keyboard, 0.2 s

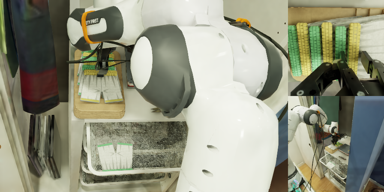R 24 823 662, 0 100 -2, 12 -2 -99, 33. Camera 885, 17 81 57, 98 -20 0

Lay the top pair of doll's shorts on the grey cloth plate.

-
